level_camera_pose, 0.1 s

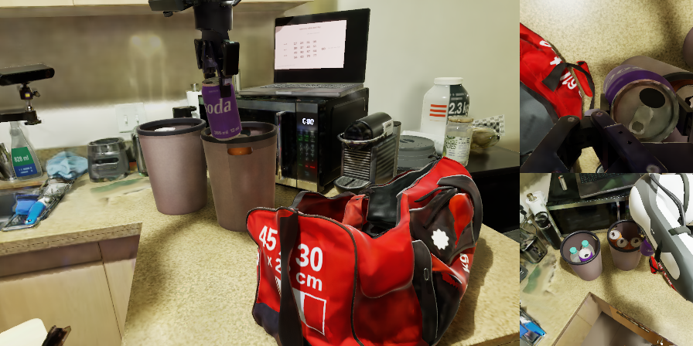R -88 71 709, -4 100 9, -55 -10 83, 59. Camera 438, -2 33 94, 100 5 0
R478518427496600509445490583059

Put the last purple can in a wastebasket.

R485514442498599514454487588041
